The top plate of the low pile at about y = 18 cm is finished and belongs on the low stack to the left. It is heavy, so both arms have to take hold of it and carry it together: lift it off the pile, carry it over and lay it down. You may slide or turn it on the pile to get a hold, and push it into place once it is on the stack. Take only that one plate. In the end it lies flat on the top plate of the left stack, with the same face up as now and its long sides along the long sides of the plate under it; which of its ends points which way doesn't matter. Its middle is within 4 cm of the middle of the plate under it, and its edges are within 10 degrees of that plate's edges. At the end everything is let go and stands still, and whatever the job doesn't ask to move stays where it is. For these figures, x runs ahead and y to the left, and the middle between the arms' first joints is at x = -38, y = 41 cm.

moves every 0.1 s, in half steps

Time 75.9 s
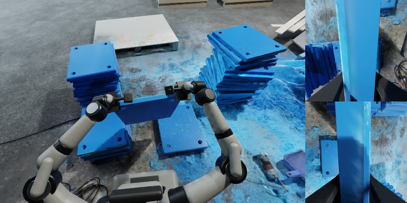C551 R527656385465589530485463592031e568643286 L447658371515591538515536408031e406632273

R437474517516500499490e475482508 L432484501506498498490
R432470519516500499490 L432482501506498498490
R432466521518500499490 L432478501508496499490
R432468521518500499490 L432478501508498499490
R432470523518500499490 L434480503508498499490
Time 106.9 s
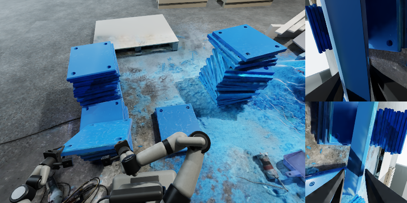C551 R450691330458565564472424559035e543642311 L368699328507555583495584445040e402660212

R497496508e497510510 L488502495
R495496508e497512514 L488504495
R497496508e497514516 L488504495
R495496508e497512514 L488504493
R497496508e497510512 L488502493
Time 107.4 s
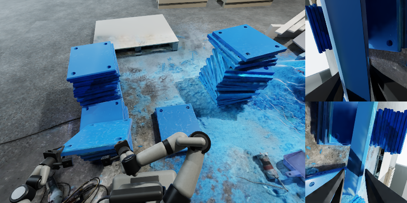C551 R450691330458565564472424559035e543642310 L368699328507555583495584445040e402660212

R497496508e497512512 L488504495
R497496508e497512512 L490504495
R497498510502502502521 L490502495
R497500512502500502521 L490502495
R497504516500500502519e506478470 L490502495
R501514514e507474462 L490502495
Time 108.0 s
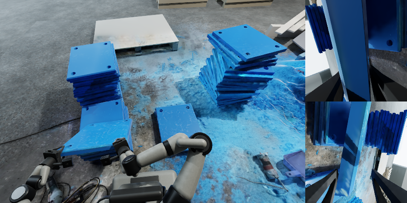C551 R449689331456562565473422556057e544640308 L367699328507555583495584445040e402660212

R505518514494504500500 L490502495
R505520516494504500500 L490502495
R505520516492504499500e501490482 L492502495
R507518517492506499500e501488482 L492500495
R500500500500500500500 L492500497
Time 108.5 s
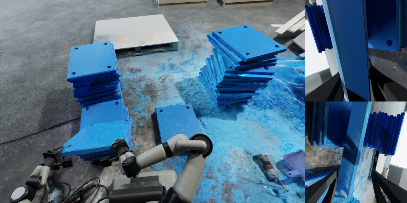C551 R448689330455560566472420553057e543638306 L367699328506555583496583445040e402660212

R500500500500500500500 L494500498
R500502500 L496500498
R502504500 L496500498
R504506502
R504508504
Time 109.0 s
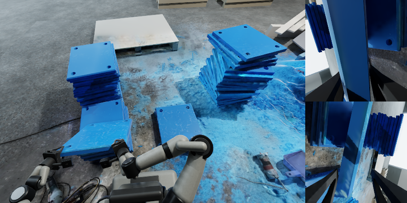C551 R447689329454559567472419552057e543637305 L367699328506555583496583445039e403660212

R504502496
R504502496
R504502498e502502500
R506504504e503508508
R506506504e503508508
R507500517492504497500 L499492510494500498490
